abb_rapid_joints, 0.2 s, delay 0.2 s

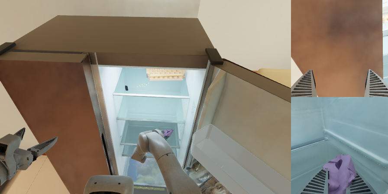R joints 44 21 -172 -80 -144 61 -28, 682 -250 -227, 71 -56 -43, -63 -78 -4, 39. L joints 129 14 -163 -150 -132 58 -21, 248 331 284, 93 0 -36, -11 -96 -26, 119. Camera -197 -103 851, 78 2 -63, 2 -100 0
T_ROB_R: MoveAbsJ [44.2,21.4,-171.7,-80.1,-144.4,60.6,-27.6], vmax, fine, tool0;
T_ROB_R: g_MoveTo 38.9;
T_ROB_L: MoveAbsJ [128.9,13.7,-162.7,-150.4,-132.2,58.1,-20.9], vmax, fine, tool0;
T_ROB_L: g_MoveTo 119.0;

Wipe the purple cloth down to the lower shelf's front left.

T_ROB_R: MoveAbsJ [43.1,19.6,-170.5,-79.7,-148.9,61.4,-29.9], vmax, fine, tool0;
T_ROB_R: g_MoveTo 0.0;
